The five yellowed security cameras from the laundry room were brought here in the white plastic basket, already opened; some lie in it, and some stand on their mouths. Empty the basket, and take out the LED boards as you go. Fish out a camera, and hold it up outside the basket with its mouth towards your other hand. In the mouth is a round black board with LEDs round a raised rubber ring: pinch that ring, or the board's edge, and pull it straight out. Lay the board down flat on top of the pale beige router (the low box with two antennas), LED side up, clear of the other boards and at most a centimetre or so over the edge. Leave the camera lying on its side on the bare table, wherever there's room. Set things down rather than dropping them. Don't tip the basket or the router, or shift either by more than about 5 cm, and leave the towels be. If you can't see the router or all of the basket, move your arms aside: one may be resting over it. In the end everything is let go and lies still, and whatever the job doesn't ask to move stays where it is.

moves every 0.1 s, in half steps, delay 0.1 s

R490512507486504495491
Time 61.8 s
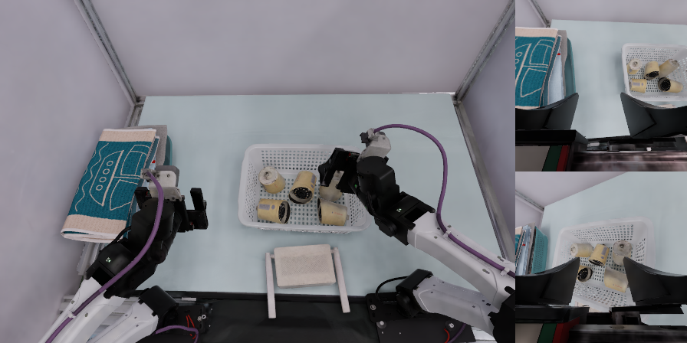C558 R538695373477539589592540506088 L444682347509540591600496492088

R479526511472506491491
R470532520460510487493
R465520523460512487500
R467514520461514488500
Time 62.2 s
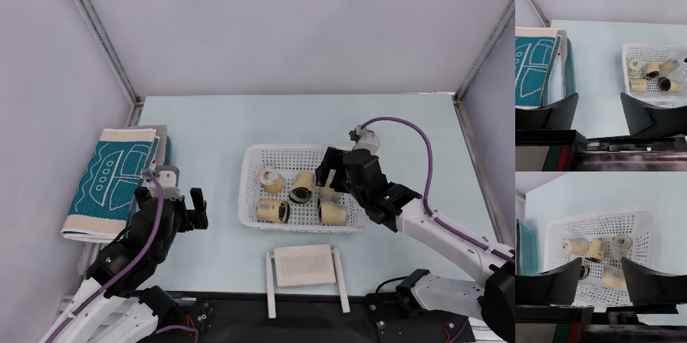C558 R535702375481554582594535499080 L444682347509540591600496492088

R472518516460516487500
R475526513457518484500
R476528512455518483500
R476528512456516481500
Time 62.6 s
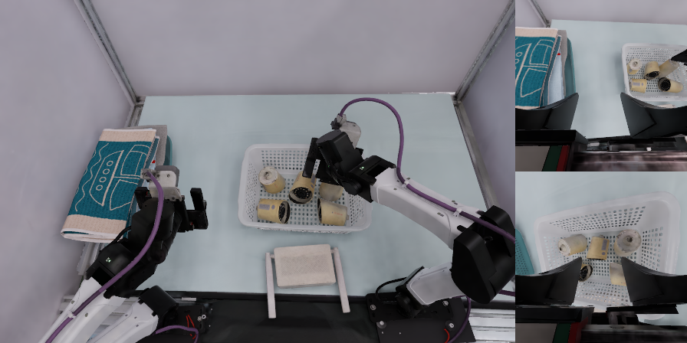C558 R529706379489571570595527487080 L444682347509540591600496492088

R477530507455516480500
R488518499468512486500
R488516493470510487500
R489512489470508490500
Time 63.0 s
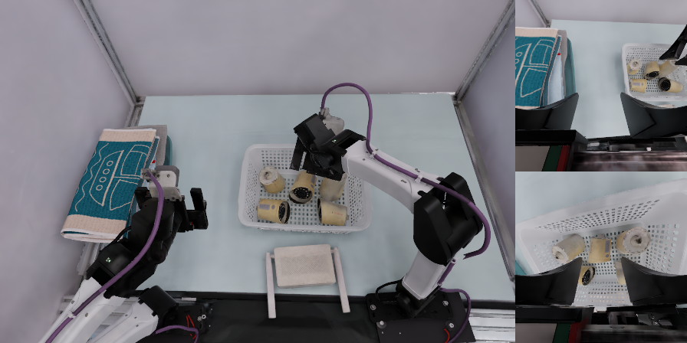C558 R525712382500584555596516476080 L444682347509540591600496492088

R480506500472508491500
R483506499478506493500
R492508491479506491500
R494504488480504493500
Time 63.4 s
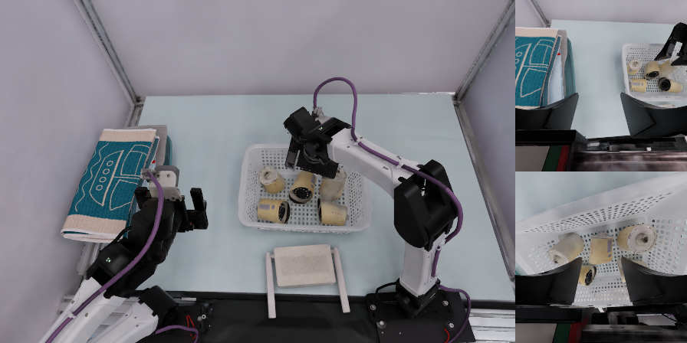C558 R523715383505590544596509472080 L444682347509540591600496492088

R490500497482504494500
R487502497482504494500
R490504497480506493500
R494502495483506492500
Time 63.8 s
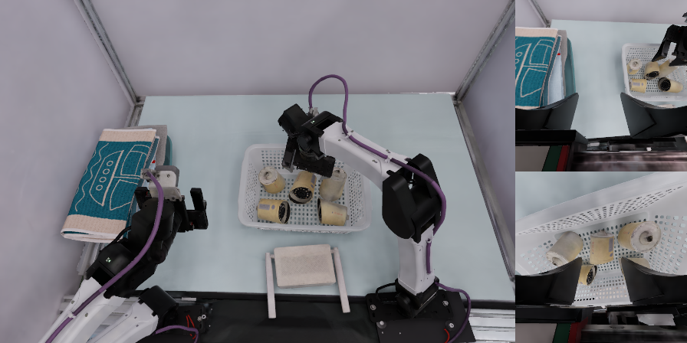C558 R521716383508593536595504470080 L444682347509540591600496492088

R498498493488504493500
R503494490494502495500
R503490490
R500488493
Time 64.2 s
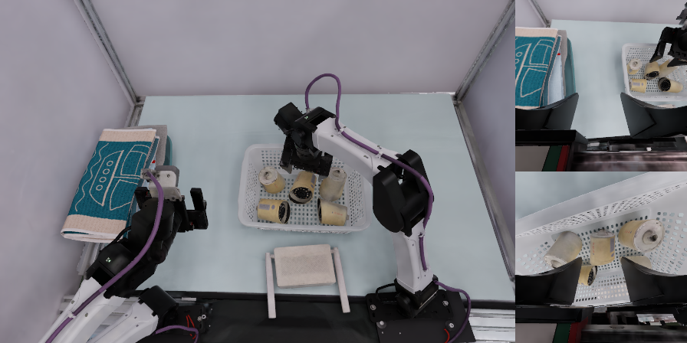C558 R520718383510594531595500468080 L444682347509540591600496492088

R499488494
R500488497
R497488500
R497494500
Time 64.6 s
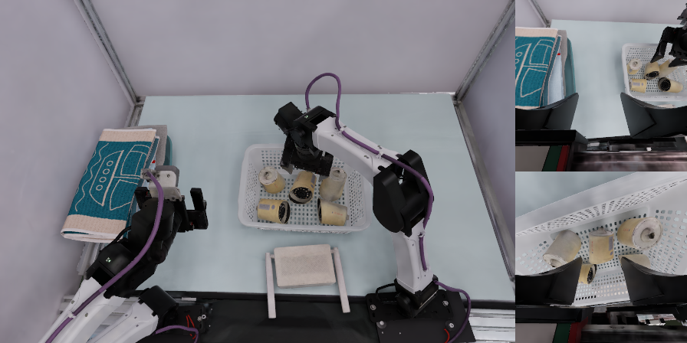C558 R520717382511595530595499468080 L444682347509540591600496492088

hold
hold
hold
hold
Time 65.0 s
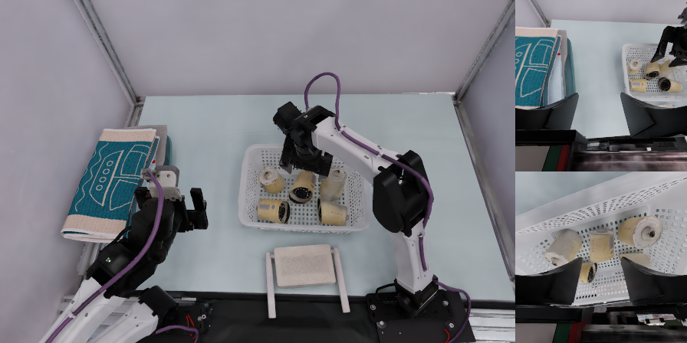C558 R520716382511595530595499468080 L444682347509540591600496492088

hold
R501524508502504501500
R500546513502508501500
R500568513502508501500
R504586508500508500500
R506594505
R505590506
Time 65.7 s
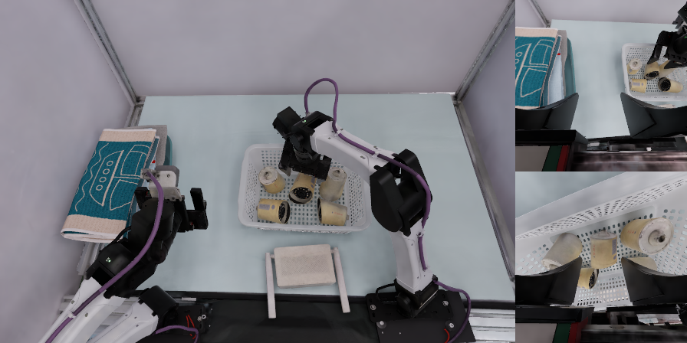C558 R519721383510595531594501466080 L444682347509540591600496492088

R506578505501502498500
R510572500500502497500
R510552500
R510538500
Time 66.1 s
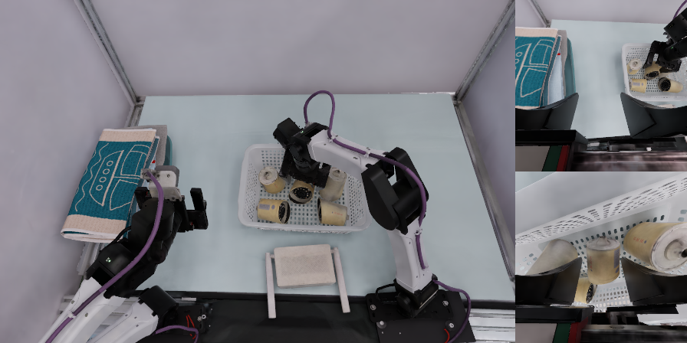C558 R520731382511595530594500465080 L444682347509540591600496492088

R509526502
R510522500
R511522499
R512522497
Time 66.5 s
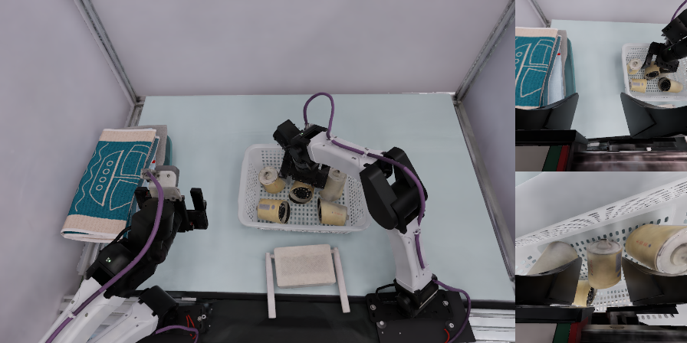C558 R519733383511595530594500465080 L444682347509540591600496492088

R512520497498502496460
R510514497498502496460
R504506501498500499460
R503504500500500500460
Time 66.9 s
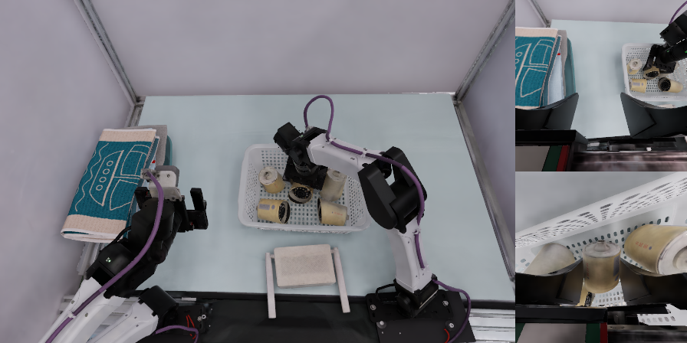C558 R520735382512595529594499465062 L444682347509540591600496492088

R503504500500500500460
R501504498500500500460
R501474498
R501444498
R501416498
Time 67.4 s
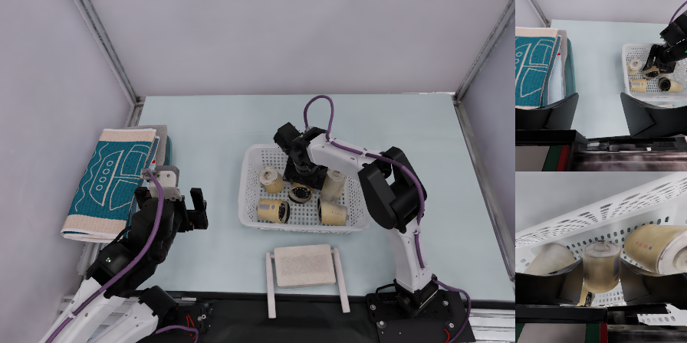C558 R520735382512595529594499465062 L444682347509540591600496492088

R500412500
R495392506504500508490
R496384502503500512490
R496366499503500515490
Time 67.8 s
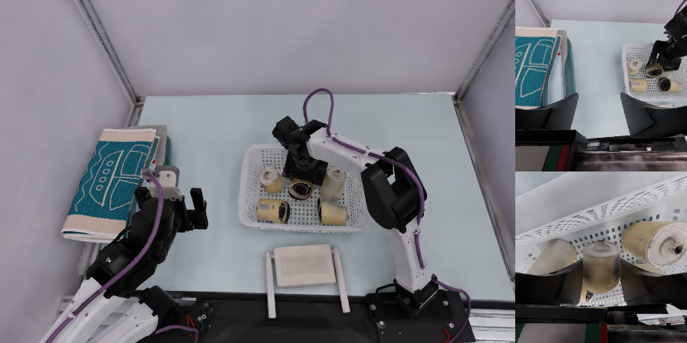C558 R520729382514595528594497465062 L444682347509540591600496492088

R496376499505500516490
R476376495505502524490
R457378487504502528490
R438374485503502532490
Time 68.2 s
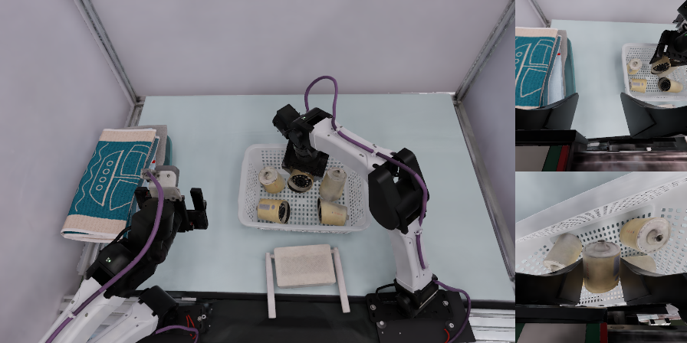C558 R519719383511595528593500464062 L444682347509540591600496492088

R445394486502500530490
R434416477500500530490
R422436467495498529490
R403434468497498533490
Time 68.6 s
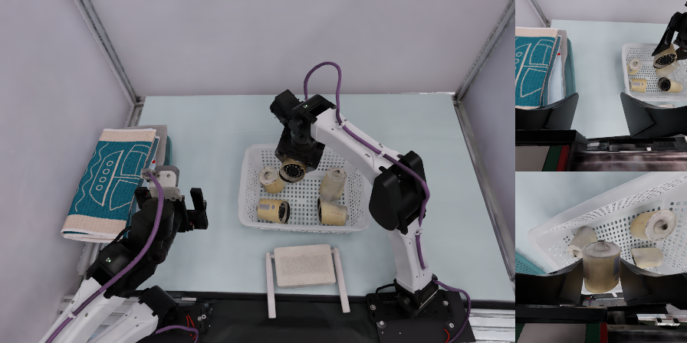C558 R513708384501595531592511462062 L444682347509540591600496492088

R414442477498498529490
R413450479497498530490
R413456479496500532490
R400454479498500536490
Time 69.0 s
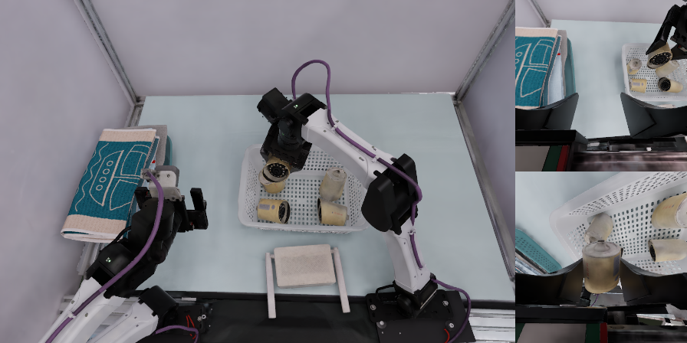C558 R501704382491595531590521461062 L444682347509540591600496492088

R413454479498498532490
R403454481502498537490 L505506509500500503460
R397456486504500541490 L509510517499502504460
R385458489505502546490 L513514525500502507467
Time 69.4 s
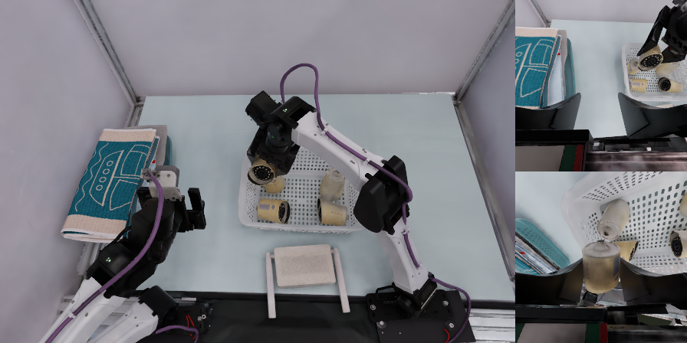C558 R491703380483594529587528460062 L445682347509541591600496492065

R400462492502500540490 L513510523501502506494
R397472489501498541490 L513506525504502505500
R395480490501498544490 L514502528505504504500
R383480491503498548490 L516504532506504505500
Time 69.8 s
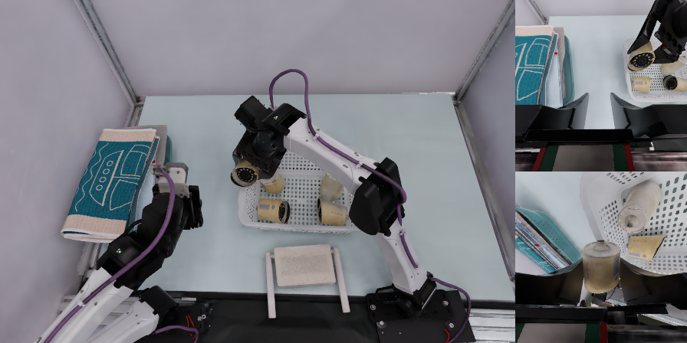C558 R481703379473592530583538459062 L446685349508544590600500491046

R401476487503498542490 L514504528505504504500
R399472488503496542490 L514502528505504504500
R405472490504496541490 L513498525506502502500
R408474492502498540490 L511498526506502502500
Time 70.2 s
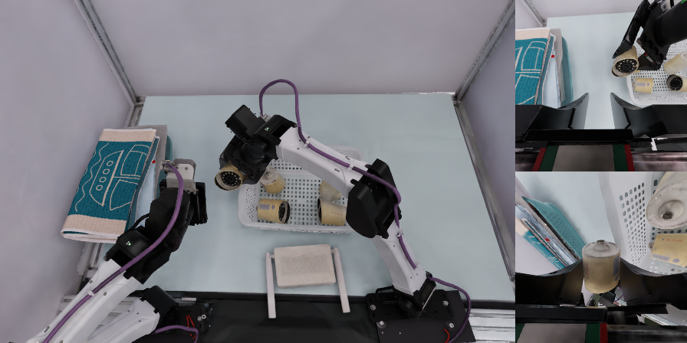C558 R468706378461586532575550457062 L448687353508545589599504489046

R415478490502496537490 L510498523506502502500
R423474489502496534490 L508498519506502502500
R433470489504494531490 L507496518507502500500
R449464491503494525490 L508496519507502500500
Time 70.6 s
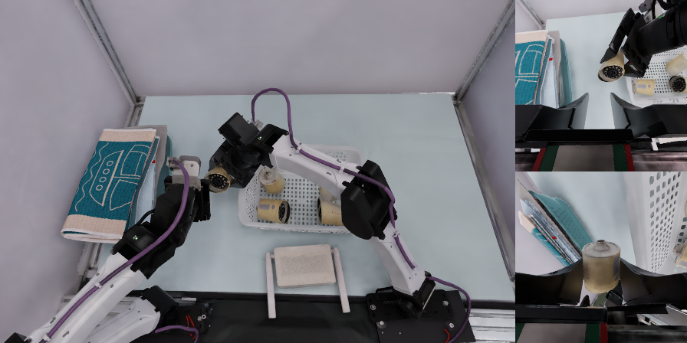C558 R460708378453582533569557456062 L450689356508545589599506489046

R459462491503494522490 L508498519506502502500
R469462491502492517490 L509500522
R473464489502492517490 L509500522505502504500
R474464488502492514490 L509500522
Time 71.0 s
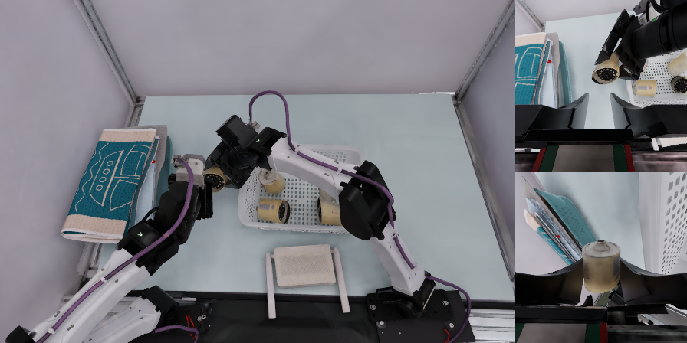C558 R457708378450580534567560456062 L451690358508545589599508488046

R474464488502492514490 L508498519
R479466489502492514490 L506494515
R483468492501494511490 L501492511506500499500
R488472499504496508490 L501488508507500498500
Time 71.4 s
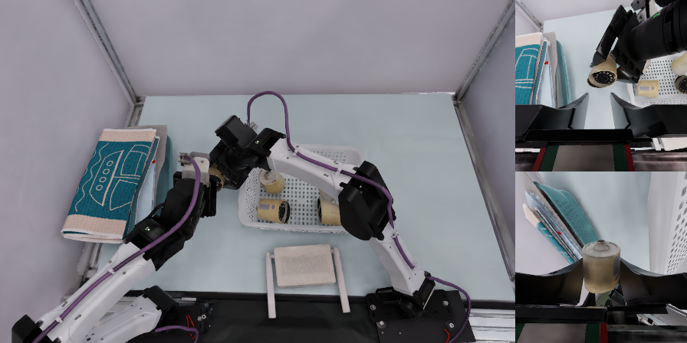C558 R455707377448579533566562457062 L452692360507546588599510487046

R494476501 L500490507
R498478503 L500490507
R499480502 L498490506
R499480502 L499492504
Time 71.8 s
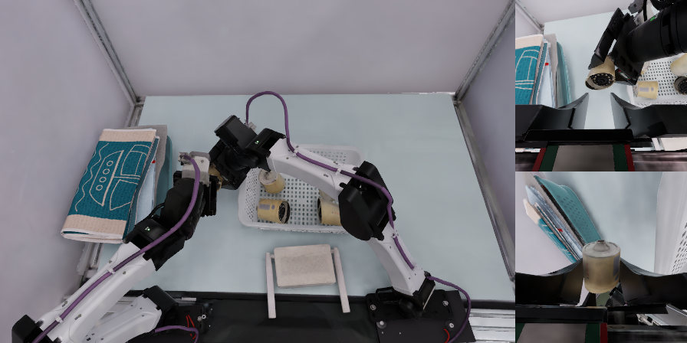C558 R454707376445577531565563458062 L452691360507545589599510487046

R499480502 L500494503
R500482503
R500482503
R502488501
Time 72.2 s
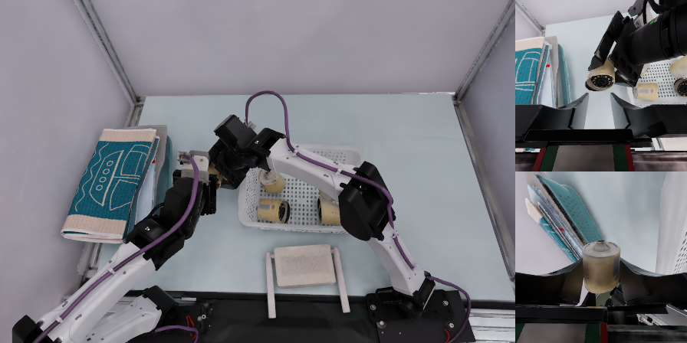C558 R454706376445577532565564458062 L452691361507544590599510487046

R502488501
R502490501
R502490501
R502492501
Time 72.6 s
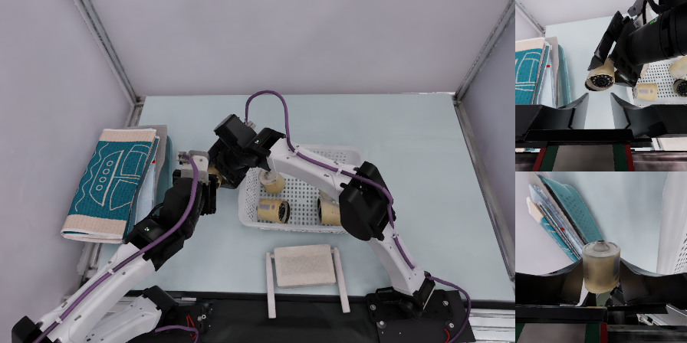C558 R453705376444577532564564458062 L452690361508543590599509487046

R502496501
hold
R503504500
R503504500
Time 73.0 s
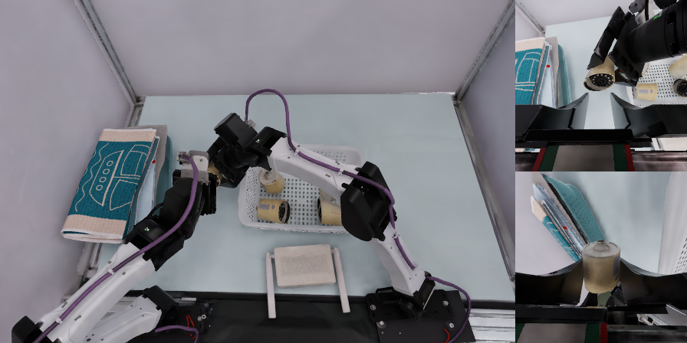C558 R453704377444576533564565459062 L452690361508543590599509487046

R503504500
R503504500
R503504500
R503504500
R502504501
R502504501
R502504501 L503504510501504498500
R501504498 L505508519500508497500
R500504500 L508508526501508496500
R502504501 L512506527502510497500
R502504501 L516502522505510496500
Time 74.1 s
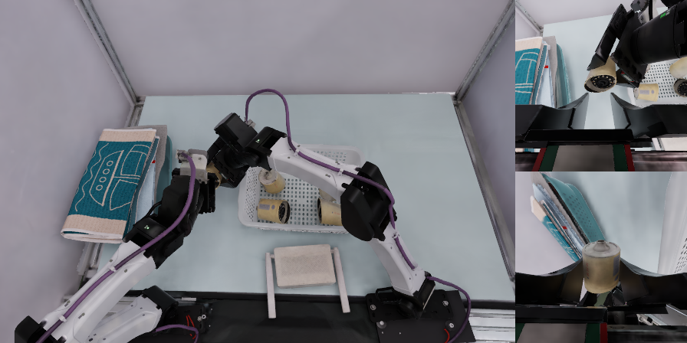C558 R453704376444576533564565459062 L452692363509544589599508486046

R502504501 L513500520505508496500
R501504498 L511498521505504496500
R500504500 L509500525
R502504501 L507502523
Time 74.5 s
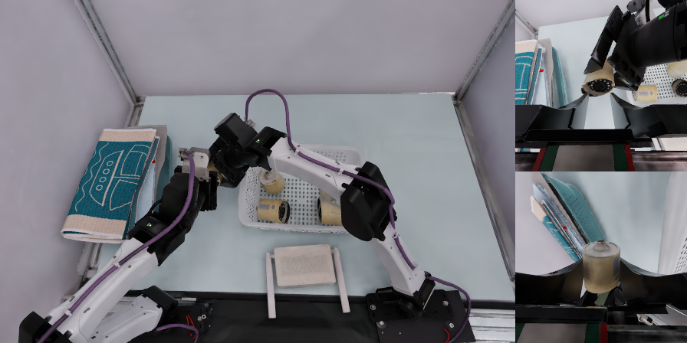C558 R453704376444576533564565459062 L453693365513543589598507483046

L504500518
L503496512
L502494507
L502496507
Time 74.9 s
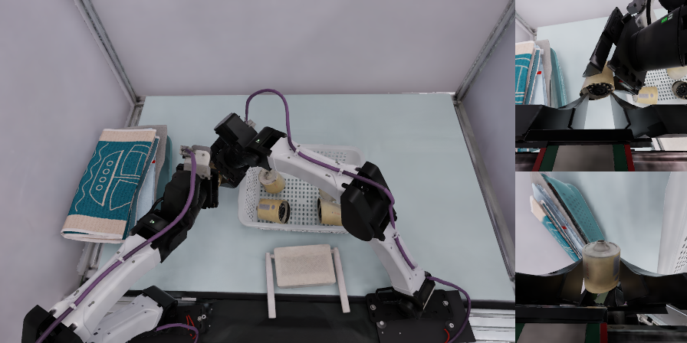C558 R454704376444576532564565459062 L454693367513543589598507482046

L501496506
L501496506
L501498506
L500500503
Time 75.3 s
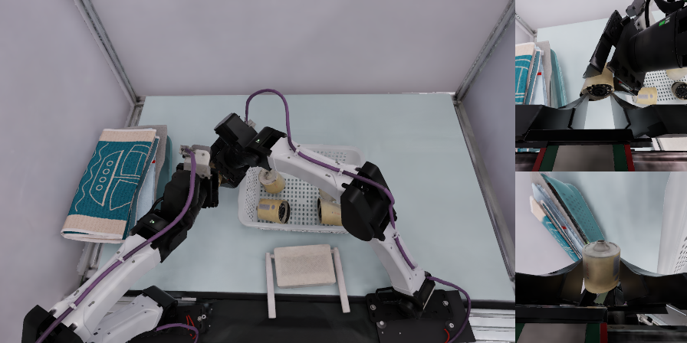C558 R454704376444576532564565459062 L454693367513543590598506482046

hold
hold
hold
L501504506
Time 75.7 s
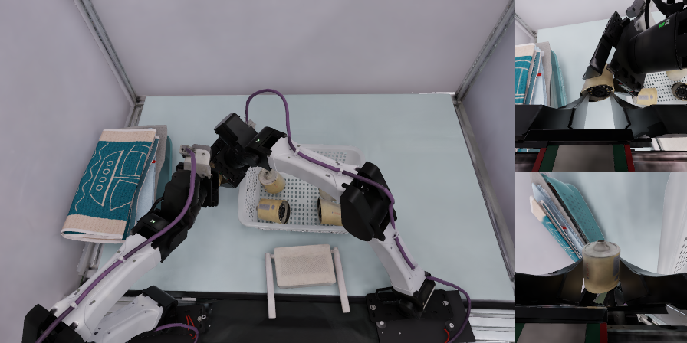C558 R454704376444576532564565459062 L454693367513542590598507482046

L502506514
L503510520
L506510522
L505504516
R496500495 L503500510
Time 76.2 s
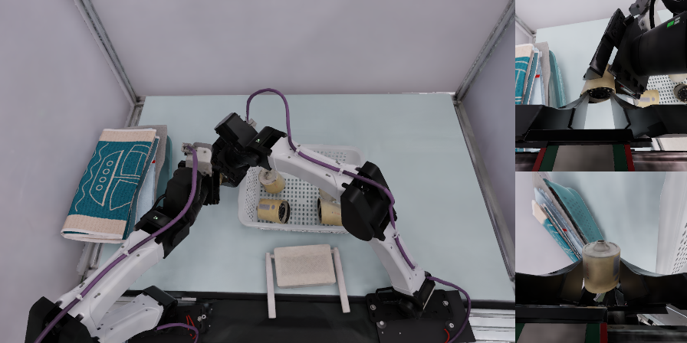C558 R454704377445576534564565459062 L454694369513543590598507482046

R493500490 L499500504
R493500487496496502490
R493500487496496502490 L498500503500500500460
R491500488496496502490 L498500503499500502460
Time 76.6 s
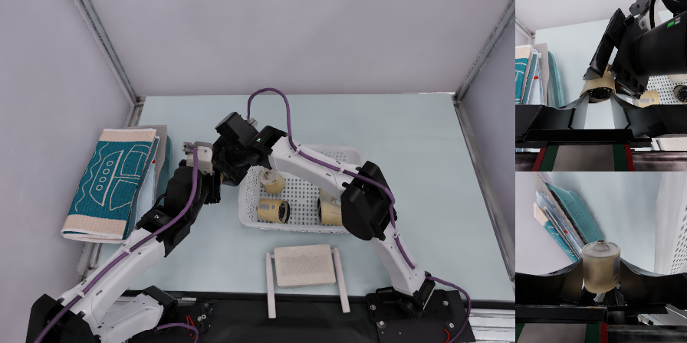C558 R455704378446576535564565459062 L455695370514542590598506481040

R493500487496496502490 L495500504499498502467
R491500488 L495500504500498503468
R493500490 L495500504500498503468
R493500490 L495500504500498503468
R494500488 L495494491
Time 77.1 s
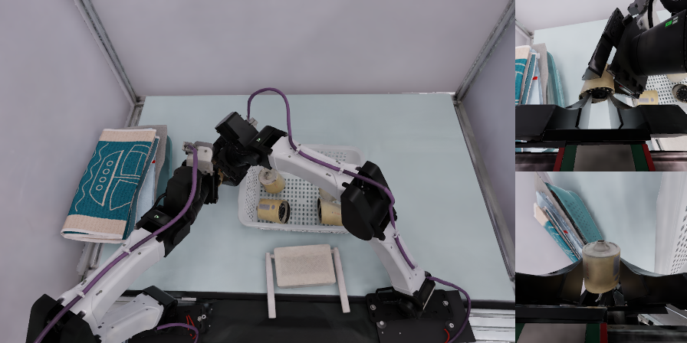C558 R455704378446576535564565459062 L455695370515542589598506481033

R494500488 L491488478
R494500488 L490484464
R496502492 L489480456
R502506501 L490480454
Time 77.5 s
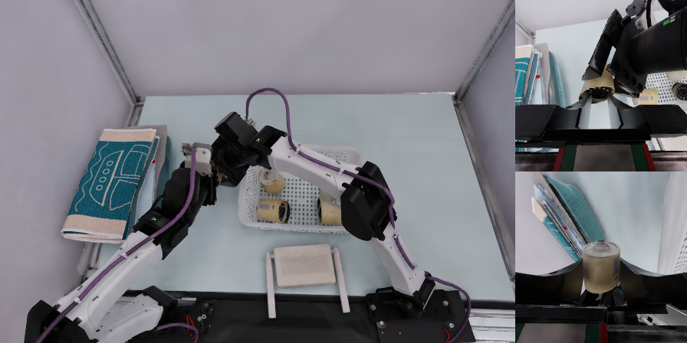C558 R453703376443576532564565459062 L454693368514542590598507481033

R510510513502506497490 L492480458
R517514523505508494490 L496482462
R521516531506512492490 L501482466
R523516533507512490490 L504480468
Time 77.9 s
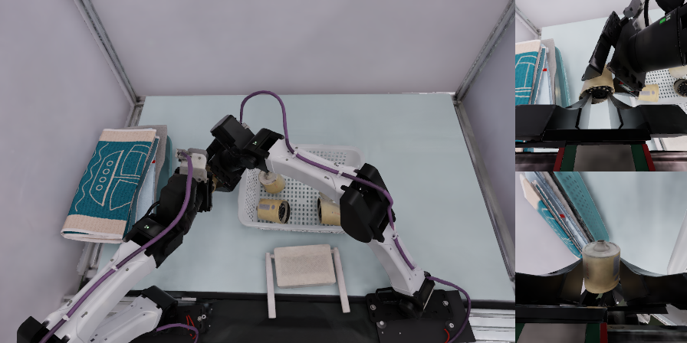C558 R450702371439575526564566460062 L451692363511543590598508484033

R526516538509514492490 L506478469
R527516541509514492490 L506478469501504496490
R521514531506510492490 L504480472
R511506516502504497490 L499488479
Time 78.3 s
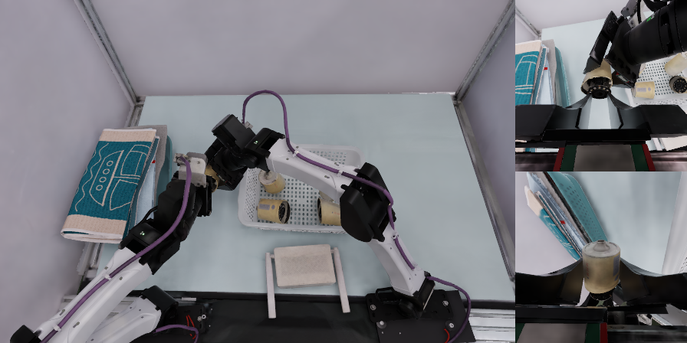C558 R453703375443576531564565459062 L452690360513542590598508482033

L499490484
R493500490 L499488489
R493500490 L499486492
R493500490 L500484493
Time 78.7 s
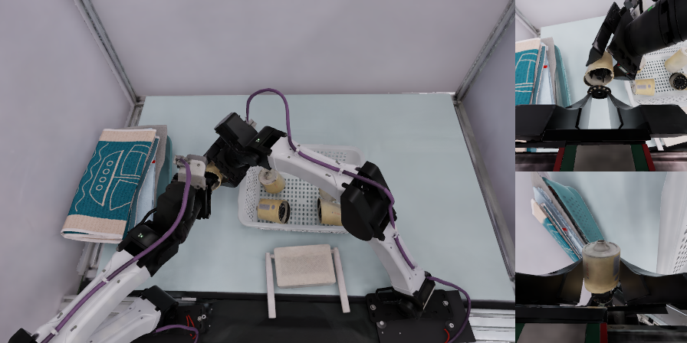C558 R454704377445576533564564458062 L452691359513543589598508481033

R495500491 L499484494
R495500494 L501482496
R496500495 L498484499
R497500498 L498492499
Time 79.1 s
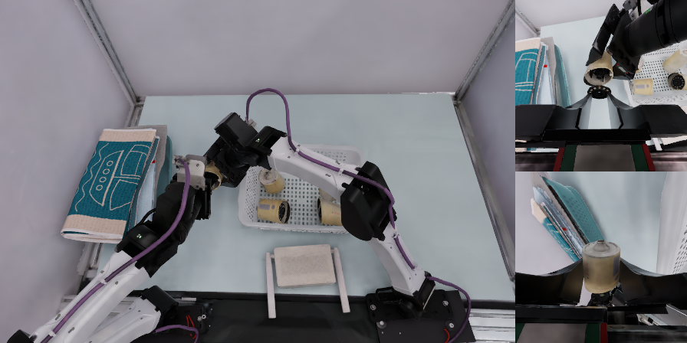C558 R454704377444576533564565458062 L452689358514543589598507482033

hold
hold
hold
hold
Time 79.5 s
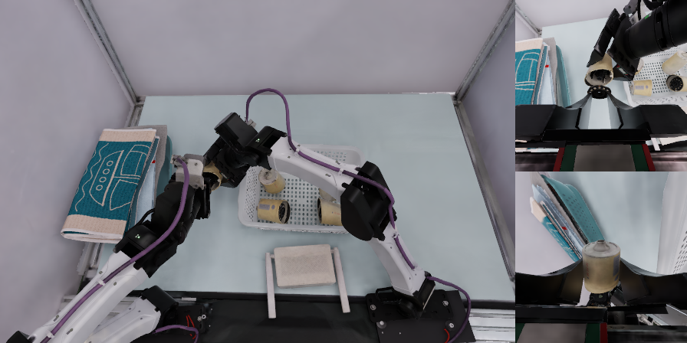C558 R454704377444576532564565459062 L452688358513542590598506483033

hold
R528494509501500496490 L510506493496506505490
R556486515503498490490 L518510486493512510490
R581478519501498486490 L526512479489516511490
R578476520503498487490 L519508485491512511490
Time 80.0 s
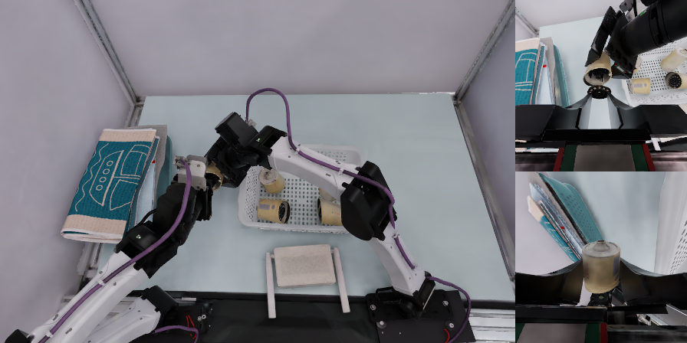C558 R455705377445578531566563460062 L454689356515544589598507480033

R591462519503500487490 L519510482490512513490
R593448513504496488490 L520516480488514516490
R600444511503494487490 L523518477485516516490
R584450506503496490490 L516514482489512514490
